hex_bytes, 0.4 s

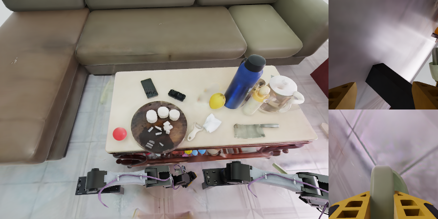R 875 1076 71, 59 77 26, -51 60 -62, 16. L 202 1222 166, 77 61 16, 49 -74 46, 55. Camera 1290, 0 85 53, 100 0 0

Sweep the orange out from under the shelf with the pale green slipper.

7F170A807AF88676EBFFF7FC8088007FC7FB808674
